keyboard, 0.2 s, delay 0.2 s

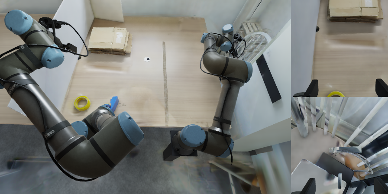R 775 1006 963, 53 85 -4, 35 -26 -90, 86. L -406 591 575, 0 89 46, 100 1 -2, 87. Camera 1006, 1 88 47, 100 -1 0

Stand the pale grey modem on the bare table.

R> d1 f10 s1 x48
